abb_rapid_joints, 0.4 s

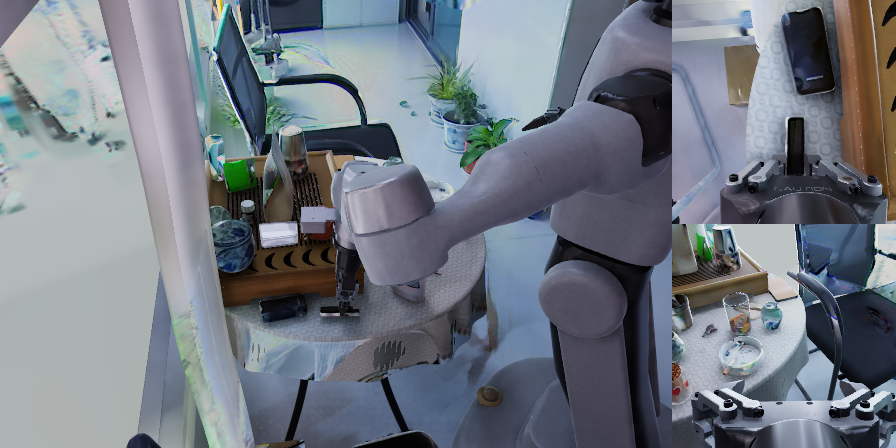R joints -108 80 72 135 13 -33 -46, 296 -322 150, 77 23 -59, 28 -96 -1, 101. L joints 158 25 -99 -110 -158 -1 -60, 385 285 24, 11 0 -99, 62 -79 7, 20. Camera -102 963 867, 47 -64 -61, -81 -59 -1
T_ROB_R: MoveAbsJ [-108.1,79.9,72.2,134.8,13.0,-33.0,-46.2], vmax, fine, tool0;
T_ROB_R: g_MoveTo 101.0;
T_ROB_L: MoveAbsJ [158.1,24.9,-98.6,-110.1,-158.3,-1.0,-59.8], vmax, fine, tool0;
T_ROB_L: g_MoveTo 20.5;

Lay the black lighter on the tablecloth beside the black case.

T_ROB_L: MoveAbsJ [156.3,26.1,-94.8,-109.2,-158.7,-1.4,-57.9], vmax, fine, tool0;
T_ROB_L: g_MoveTo 39.3;
